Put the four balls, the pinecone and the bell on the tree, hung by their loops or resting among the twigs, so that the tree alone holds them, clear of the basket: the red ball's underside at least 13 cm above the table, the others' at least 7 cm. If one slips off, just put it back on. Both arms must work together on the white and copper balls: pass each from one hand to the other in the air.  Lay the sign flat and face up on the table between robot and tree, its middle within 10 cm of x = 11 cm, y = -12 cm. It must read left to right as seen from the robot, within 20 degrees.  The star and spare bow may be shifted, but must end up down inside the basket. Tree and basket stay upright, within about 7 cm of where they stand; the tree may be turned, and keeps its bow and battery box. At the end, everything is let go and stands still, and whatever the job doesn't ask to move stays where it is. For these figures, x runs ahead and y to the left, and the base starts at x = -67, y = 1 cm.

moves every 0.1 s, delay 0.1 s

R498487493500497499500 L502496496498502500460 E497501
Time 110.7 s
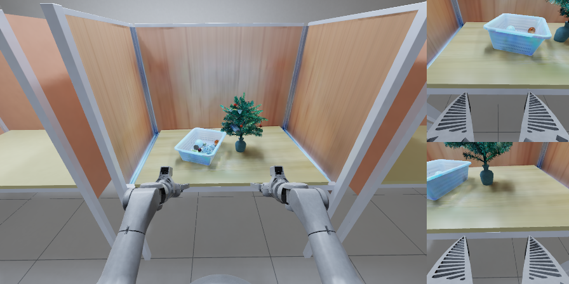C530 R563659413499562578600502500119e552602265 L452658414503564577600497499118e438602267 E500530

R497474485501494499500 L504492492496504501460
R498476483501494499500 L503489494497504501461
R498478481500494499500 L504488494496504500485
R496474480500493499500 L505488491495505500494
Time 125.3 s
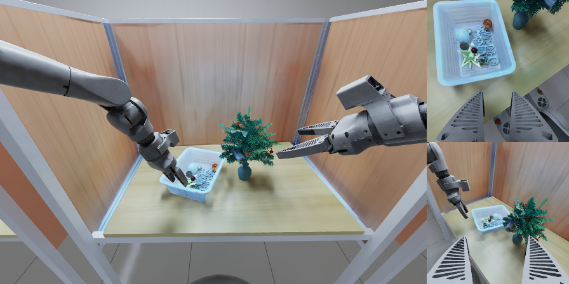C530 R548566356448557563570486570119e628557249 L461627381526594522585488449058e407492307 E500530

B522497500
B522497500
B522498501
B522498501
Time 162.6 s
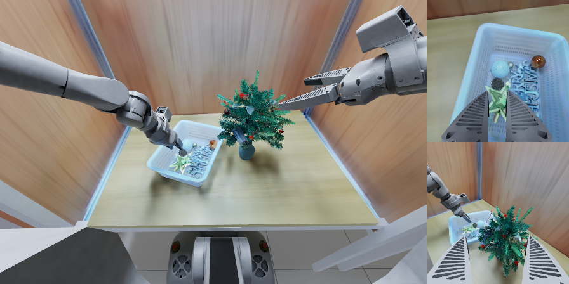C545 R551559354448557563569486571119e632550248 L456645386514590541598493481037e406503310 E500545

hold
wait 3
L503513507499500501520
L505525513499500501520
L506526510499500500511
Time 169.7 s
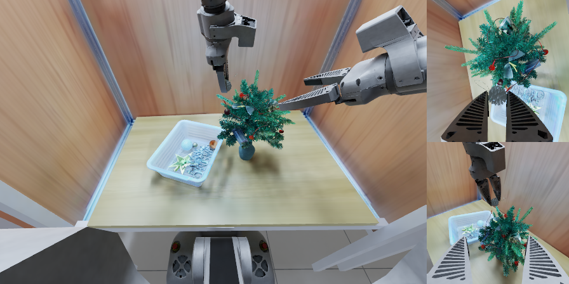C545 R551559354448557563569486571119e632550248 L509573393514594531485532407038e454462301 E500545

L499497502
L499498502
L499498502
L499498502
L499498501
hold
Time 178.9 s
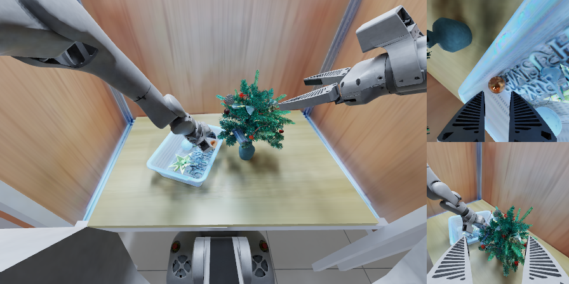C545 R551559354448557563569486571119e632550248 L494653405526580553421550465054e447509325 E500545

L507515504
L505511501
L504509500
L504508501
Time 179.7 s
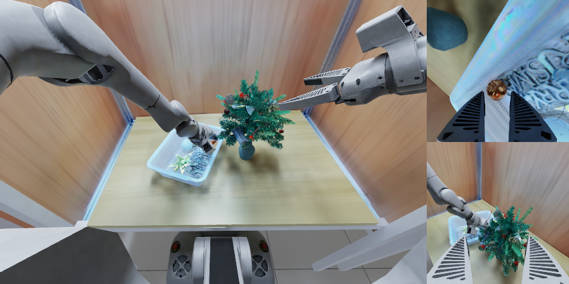C545 R551559354448557563569486571119e632550248 L496660409527580553421550465054e451517326 E500545

L504506500
L503505498
L502503497
L502502498
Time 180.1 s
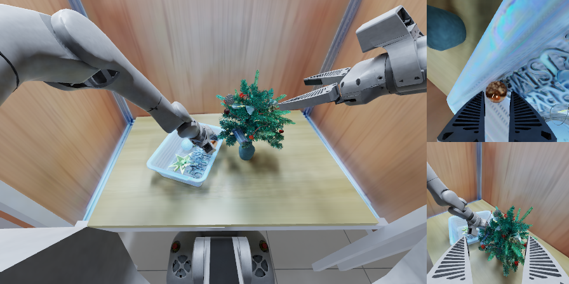C545 R551559354448557563569486571119e632550248 L497661409527580553421550465054e451518326 E500545

L502501498
L502501498
L502501498
L501501499
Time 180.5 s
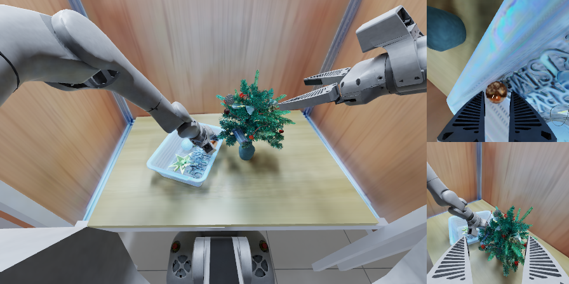C545 R551559354448557563569486571119e632550248 L497661409527581553421550465054e452519326 E500545

hold
hold
hold
hold
L500500500500500500481
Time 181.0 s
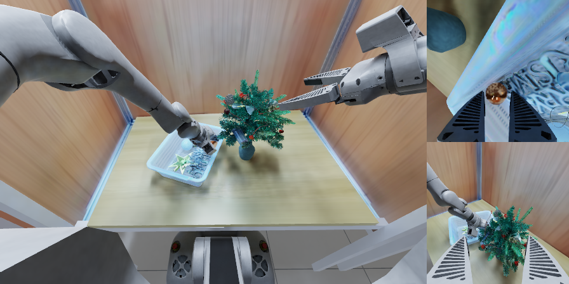C545 R551559354448557563569486571119e632550248 L497662409527581553421550465054e452519326 E500545

L500500500500500500481
L500500500500500500492
L500500500500500500493
L500500500500500500493
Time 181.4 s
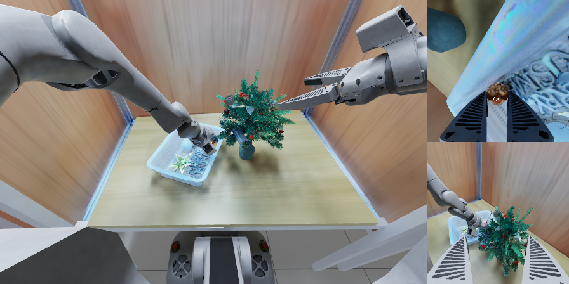C545 R551559354448557563569486571119e632550248 L497662409527581553421550465043e451518326 E500545

L500500500500500500493
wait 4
R498499501500499501460 L497487494
R496497502499499501460 L494473487
R497497503500500500476 L491470492
R496496502 L490468494500498500490
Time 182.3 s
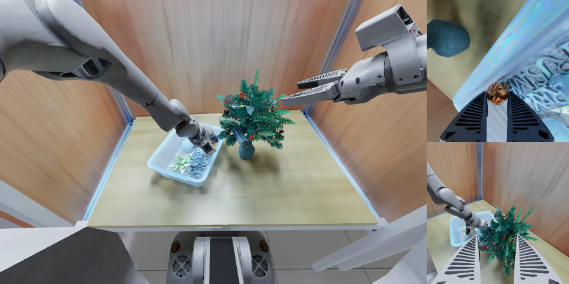C545 R550558354447557562569486571075e632549248 L497657404527581552420549465043e449512325 E500545

R495496501500500501500e502490498 L490466491
R494496502e502489498 L489463490
R496501500 L491474496501498500504
R495499501499500501500 L490474496497494497500
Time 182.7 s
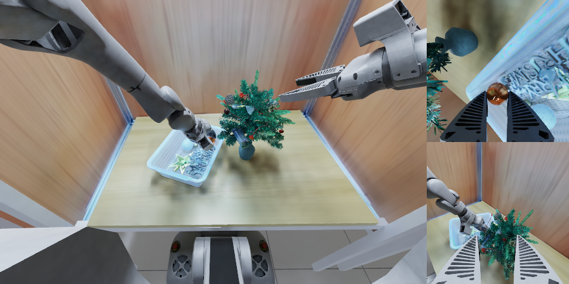C545 R549557355447557563569486571075e632546248 L494645400527581551421549464043e444500323 E500545

R494496503 L487470490493491495490
R495496502499500501500 L491470493495492495490
R493496502 L492472494494490494490
R491494504499500502500 L490473492491488492504
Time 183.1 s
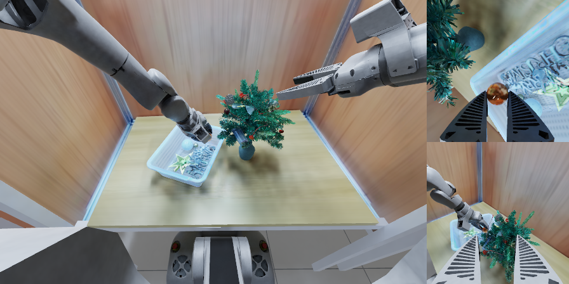C545 R547555356446557562569488571075e633544250 L490636396526584548428550451043e438491319 E500545

R490493505 L491470493490487492500
R491493505499500502500 L492469493490486492490
R490493504 L495468493490486491490
R490492505499500502500 L495469494490486491490
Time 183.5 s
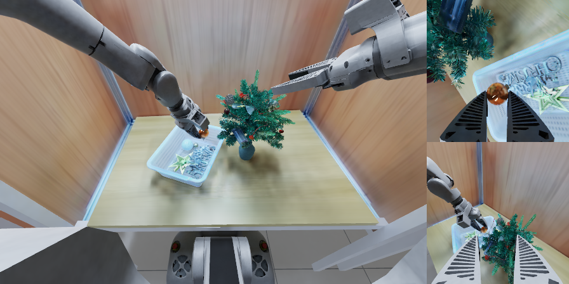C545 R543553357445556562570490571075e633540252 L487625391527588539445548432043e429484314 E500545

R490493505 L497468495490487492504
R490493505499500502500 L498468495490487492500
R489493504 L500468497490486491490
R490494505498500502500 L501469497490486491490
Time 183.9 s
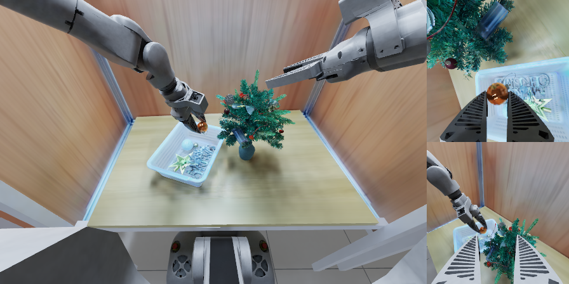C545 R539549359444556561570493571075e633535255 L486614387531590530465541416043e423479309 E500545

R490494504 L501469498490486492504
R490494505499500502500 L502470498490486493500
R490489506 L504471498490486493490
R490481508501500502500 L505471498490486492490
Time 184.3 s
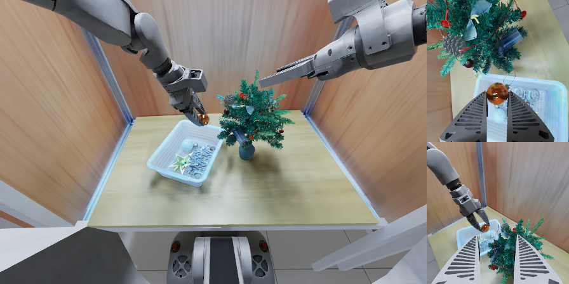C545 R535551360442557558570498571075e633533259 L488603385537590522486529405043e420476305 E500545

R490473508503500501500 L505472498490486492504
R490471509504501501500 L505472498490486492500
R490471508505500501500 L507472498490486493490
R490475507504500501500 L507473498490486493490
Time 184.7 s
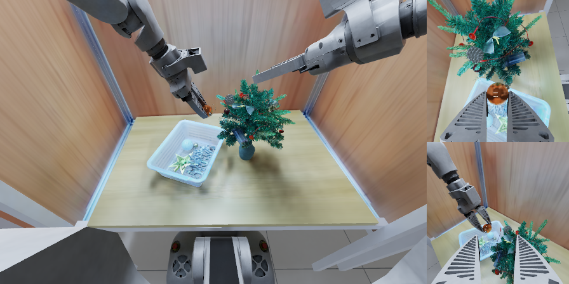C545 R531548362441557558571501571075e632532266 L492592383544588516508514401043e418474303 E500545

R489482505502500502500 L507474498489486493504
R490479506503500502500 L508474497489486492500
R490484504e497501516 L508474497490486492490
R490484504502500501500e494507522 L507474497490486493490
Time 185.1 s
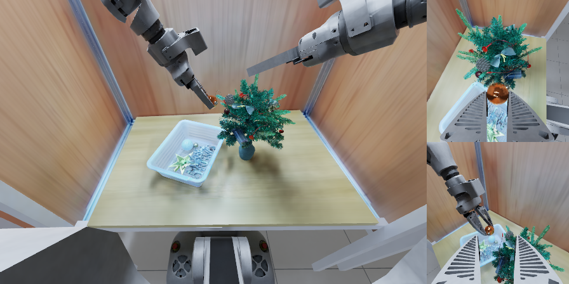C545 R528545364441556558571503570075e632531271 L496582381551585512528497404043e419472302 E500545

R487486501 L507474497489486493504
R488488501501499502500 L507474497489486492500
R489490500e492512518 L507475497490487493490
R490494500500500502500e491514519 L506474497490487493490
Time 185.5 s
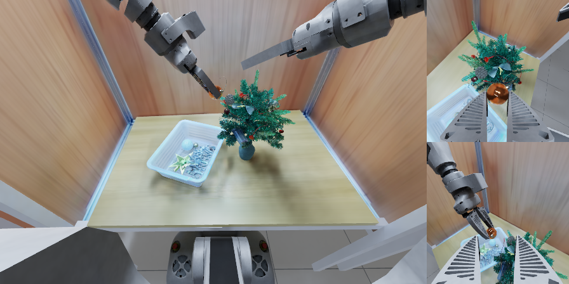C545 R524542365440555558571503570075e630533278 L500571379559580509544477413043e418471300 E500545

R488495498 L505474496490486493504
R490496499499499502500 L504474496490486493500
R491495499 L504474495489486492490
R492494500 L504476495490487493490
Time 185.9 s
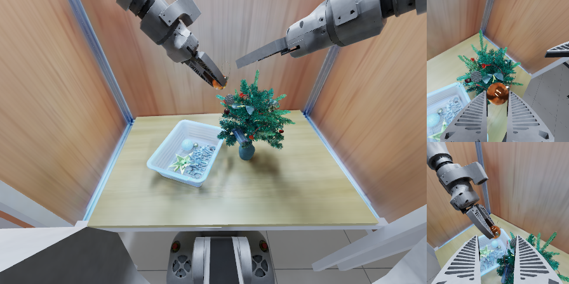C545 R521541365439554558571505570075e627536283 L504561377566575509556459428043e417470298 E500545

R494495500e494507509 L500485497494492496504
R495495500500500502500e494509509 L499488498495494497500
R494498498 L500487497494493496490
R495501498 L500487497495493496490
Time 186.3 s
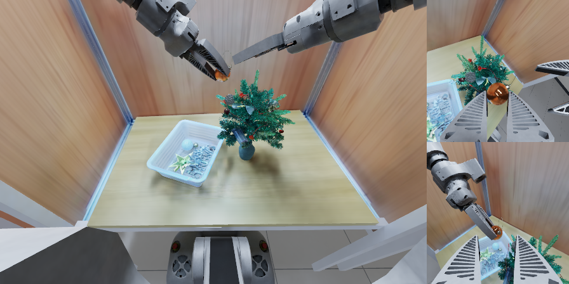C545 R519539366438553558571506570075e626537286 L505555375570571509560448440043e416469296 E500545

R496500499 L499490498496494497504
R496498499 L500492497497496498500
R496498499 L500493497497497499490
R496498499 L500494497497497499490
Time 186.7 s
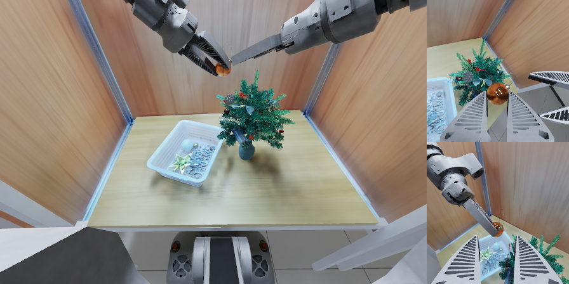C545 R518540366438553558571507570075e625538287 L506551374573568511562442447043e414468295 E500545

R496498499 L499495498498497499504
R496498498 L500495497498497499500
R496498498 L500494497498497498490
R497498499e497505504 L499496498
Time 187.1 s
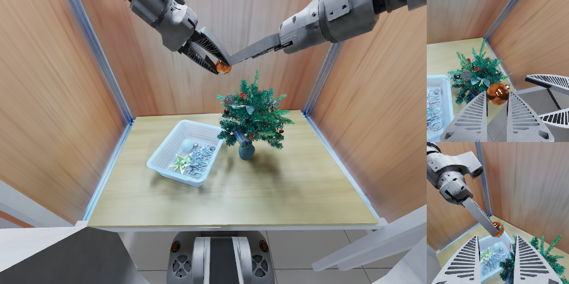C545 R517540366438553558571507570075e625538287 L506549374573567512563439452043e414467294 E500545

R498498499e497505503 L499498500499499500504
R498499498
L499500499500500500490
hold
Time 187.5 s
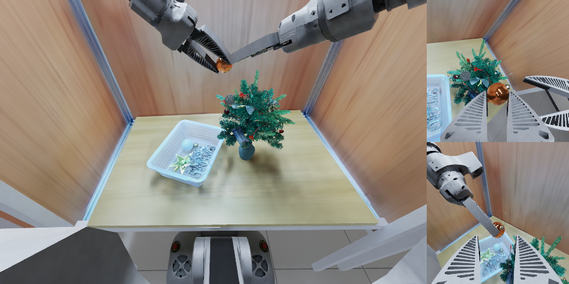C545 R517539365438553558571507570075e624538289 L506548374574566512563438453043e414467293 E500545

L499500499500500500504
hold
L499499500500500500490
hold
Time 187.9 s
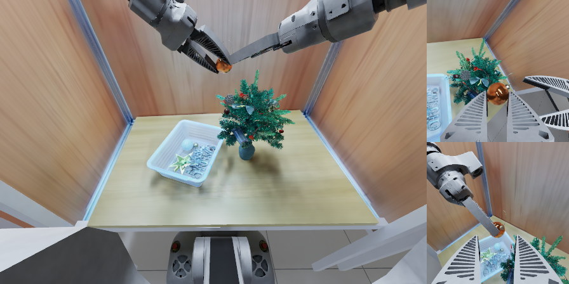C545 R516539365438553557571507570075e624538289 L506548373574566512563438453043e414467293 E500545

L500500500500500500504
R491506508500501501500
R484511515 L500500500500500500490
R486508513
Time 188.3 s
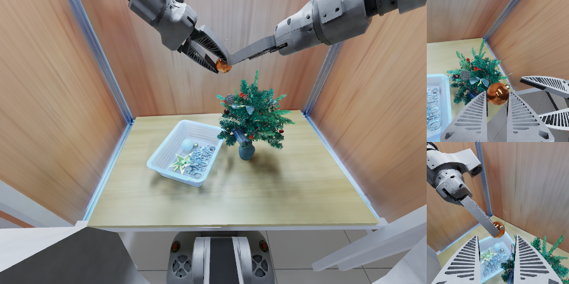C545 R514542367438553557571508570075e623540290 L506548373574566512563438453043e414467293 E500545

R489502512 L500500500500500500504
R490504512
R491504511e496499505 L500500500500500500490
R493502510e499497503
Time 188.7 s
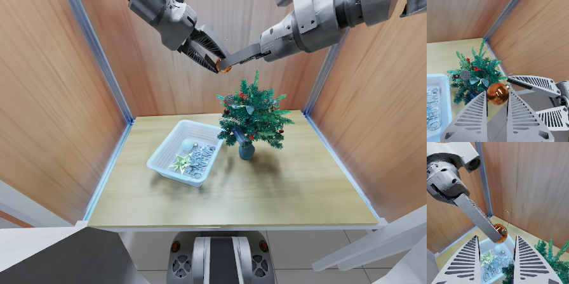C545 R509545371437553557571508570075e619543294 L506548373574566512563438453043e414467293 E500545

R497498508 L500500500500500500504
R497499506
R497500506 L500500500500500500490
R497501507
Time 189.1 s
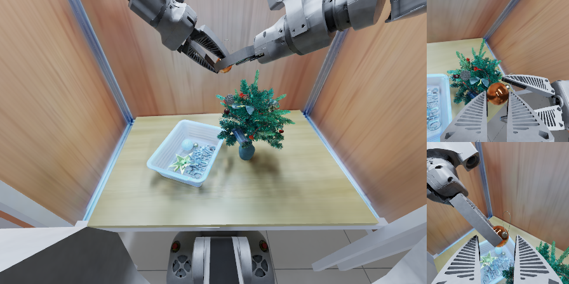C545 R507547372437553557571508570075e618543295 L506548373574566512563438453043e414467293 E500545

R497500507 L500500500500500500504
R497500506
R498500507e500497501 L500500500500500500490
R499500506e502496500
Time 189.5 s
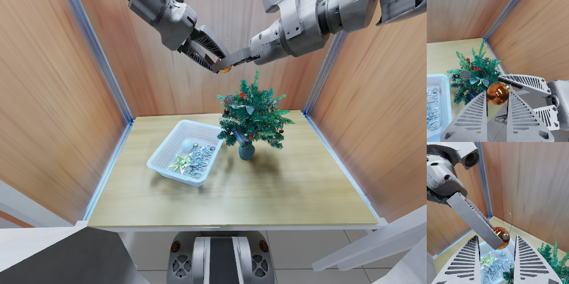C545 R506548374437553557571508570075e617544296 L506548373574566512563438453043e414467293 E500545

R501497505 L500500500500500500504
R501497503
R501497503 L500500500500500500490
R501498503
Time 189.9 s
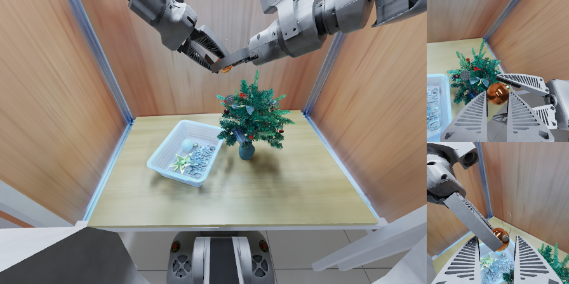C545 R505548374437553557571508570075e617543296 L506548373574566512563438453043e414467293 E500545

R501498502 L500500500500500500504
R501499502
L500500500500500500490
hold
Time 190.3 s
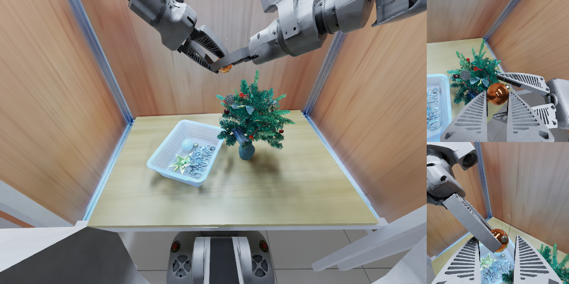C545 R506548375438553558571508570075e617543296 L506548373574566512563438453043e414467293 E500545

L500500500500500500504
R500499500500501500461
R500500500500501500461 L500500500500500500490
R500500499500500500480
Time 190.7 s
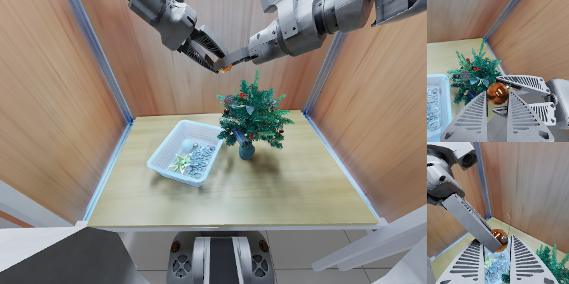C545 R505548375438553558571508570052e617543297 L506548373574566512563438453043e414467293 E500545

R501499501500500500489 L500500500500500500504
R501500501500500500489
R501500501499500500489 L500501500500500500490
L500501499
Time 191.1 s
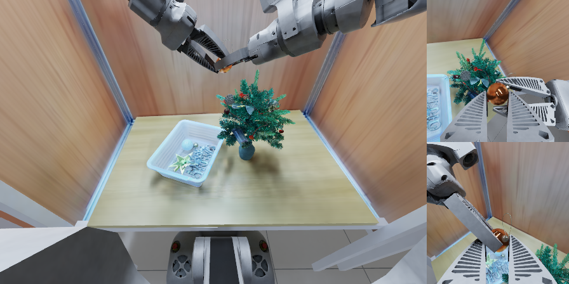C545 R505548375438553558571508570047e617543297 L506548374574566512563438453043e414467293 E500545

L500501499500500500504
hold
L499501499499500501490
hold
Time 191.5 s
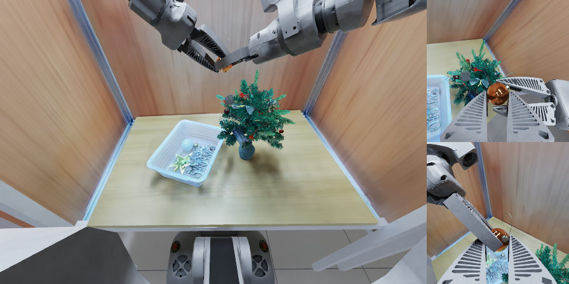C545 R505548375438553558571508570047e617543297 L506548374574566512563438453043e413467293 E500545

L500501498500500500504
L500501498
L500501499500500500490
hold
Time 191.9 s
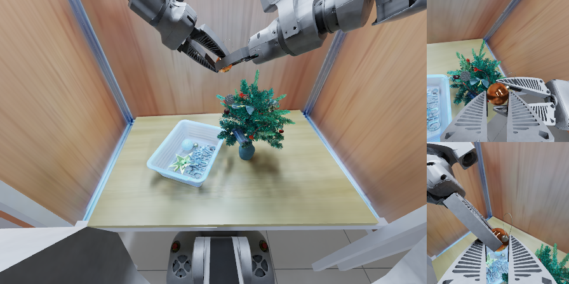C545 R505548375438553557571508570046e617543297 L506548374574566512563438453043e413467293 E500545

L500501499500500501504
R500500500500501500514
R500500500500501500511 L499501499500500500490
R500500500500500500507
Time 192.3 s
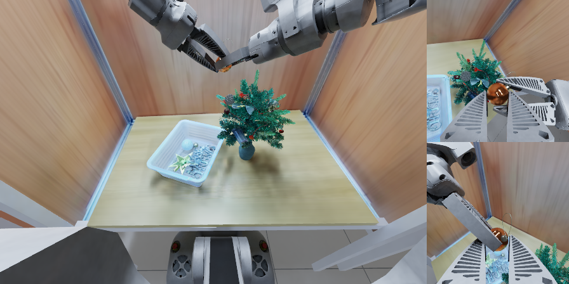C545 R506548375438553558572508569052e617543297 L506548374574566513563438453043e414467293 E500545

R499499498 L500501499499500500504
hold
L501500500500500500490
R500500500505496496500
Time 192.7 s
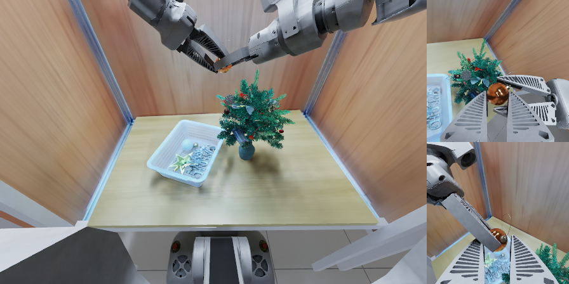C545 R506548375438553558572508569055e617543297 L506548373573567512564439453043e414467293 E500545

R501500500510492492500 L501500500500500500504
R501502500511491490500
R501504499510491489500 L500500500500500500490
R499504498506494493500e503493499
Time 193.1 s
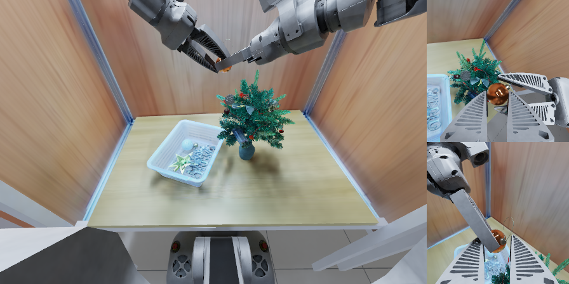C545 R506547376438552559564491576055e616543298 L506548374574566512563438453043e414467293 E500545

R499503497501498498500e506493496 L500500500500500500504
R502498502
R501499501 L500500500500500500490
hold
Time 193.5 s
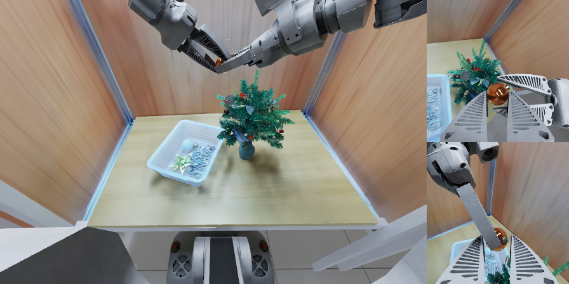C545 R506548375438553558561486578055e617541298 L506548374574566512563438453043e414467293 E500545

L500500500500500500504
R500500500500500500480
R500500500500500500480 L500500500500500500490
R501500500500500500492
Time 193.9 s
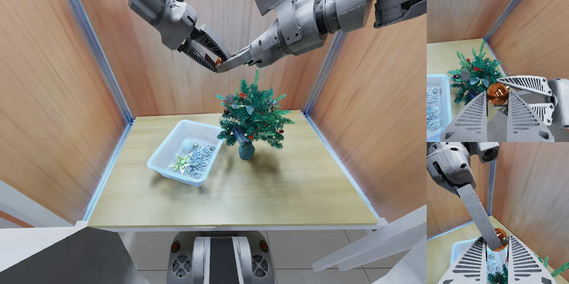C545 R506548375438553558561486578044e617541298 L506548373574566512563438453043e414467293 E500545

R501500500500500500492 L499500500500500500504
R501501501500500500492
L500501500500500500490
hold
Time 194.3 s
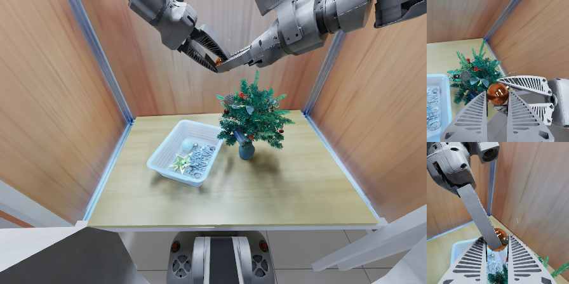C545 R506548375438553558561486578044e617541297 L506548373574566512563438453043e414467293 E500545

L500500500500500500504
hold
L500500500500500500518
L500500500500500500518
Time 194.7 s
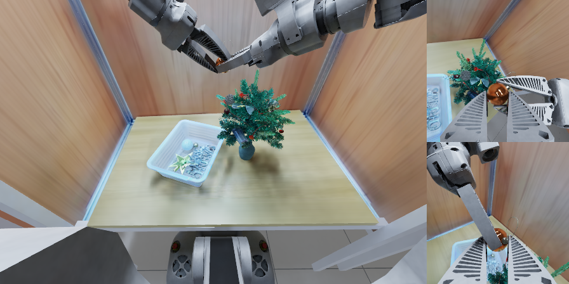C545 R506548375438553558561486578044e617542297 L506548373574566512563438453046e414467293 E500545

L500500500500500500512
hold
hold
hold
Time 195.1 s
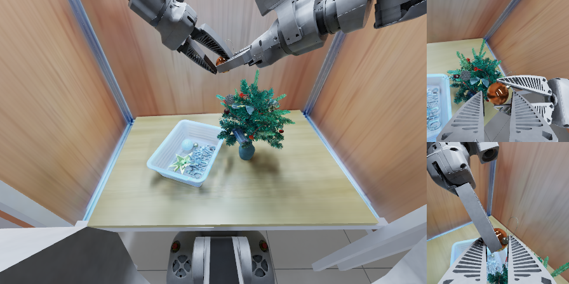C545 R506548375438553558561486578044e617542297 L506548373574566512563438453059e413467293 E500545

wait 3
L490490499
L480481497
L473476497501501501500
Re507490494 L470476497502502502500
Re509488493 L470475498502502502500
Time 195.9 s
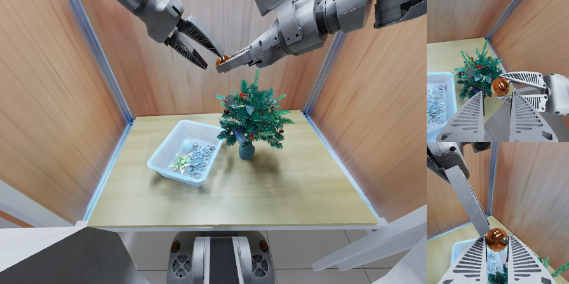C545 R506549375438553557561487578044e617541297 L497543372572568511564440453059e412466290 E500545

R500494500 L482483499
R503500505499497495490 L484502501503505503500
R508504511498494491490 L479518503506510507500e507498505
R507501511498495492490e496478511 L483518502503508506500e510496505
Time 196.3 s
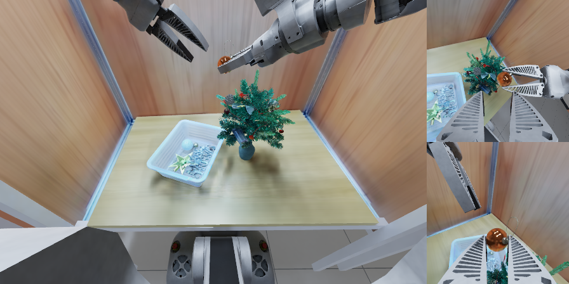C545 R508549377439556556558484580044e617538298 L488541372569571510564445446059e411466289 E500545

R507503510497495491490e495472512 L491517504505509507500
R513496518499494488490 L491524507506511508500
R510497515499495490490 L494524505504509507500
R508499512498494490490 L497525505504510507500
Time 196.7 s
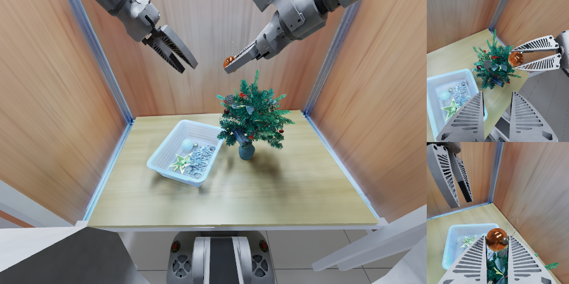C545 R512551383444567549549479584044e613529305 L481551374562578506562456435059e414466292 E500545

R512502515497493488490e495462506 L495530506505512508500
R510496513498494490490e499460502 L498526504504509506500
R512485518501494491490 L498528505504509507500
R514492518499493489490 L495533508505511509500e515502511
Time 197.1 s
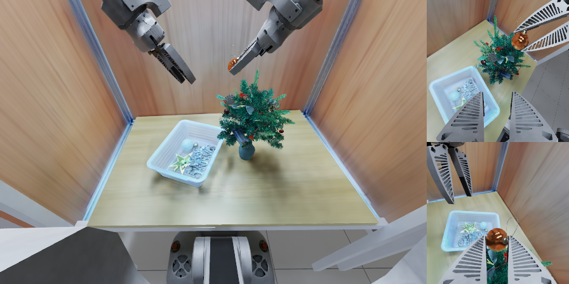C545 R516554388452577541539477589044e609519309 L479561377554584504557467424059e417468296 E500545

R511493514499494490490 L498528505504510507500
R511493515499494490490 L500526505505510507500
R516499517498493488490e486467503 L498531507505511508500
R514497514499494490490e488471501 L498528506504509507500
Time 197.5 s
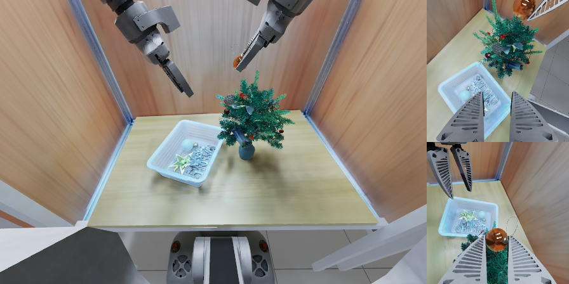C545 R521555394461586534528476593044e604509312 L476573380544590503548479415059e422469300 E500545

R514494515500493490490 L499528506504509507500
R518503515498492487490 L498532508505511509500
R516504512498494489490 L499528506504509508500
R516506510498494489490 L499528506504510507500
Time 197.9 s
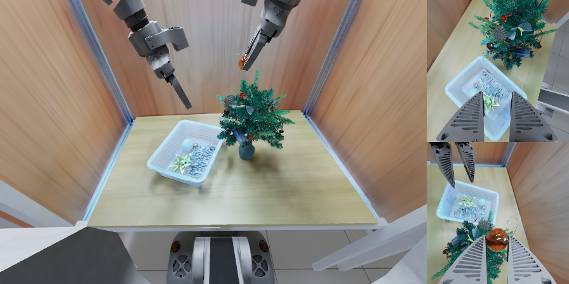C545 R526556400472592529515475596044e596500315 L475585383534594504538490408059e426472305 E500545

R521512511497493486490e480482504 L497533508505511509500
R518510509498494489490e482481502 L499528506504509507500
R514504508499494490490 L500528506504510507500
R518509507497494489490 L498532509505511509500
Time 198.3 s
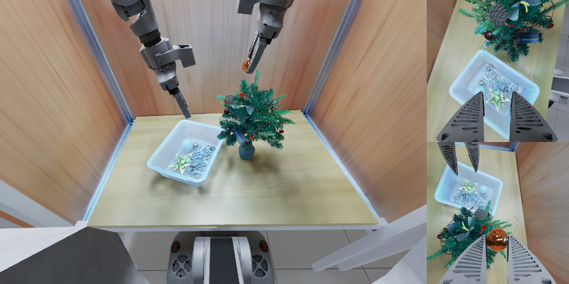C545 R530561404484596524504477597044e588496317 L473596386523597506526500404059e430475309 E500545

R517510505497495490490 L500528505504509507500
R516512504498496491490e487492501 L500528505504510507500
R518513504498496491490e487490500 L497532509505511509500
R514502504499496493490 L500528506503509507500
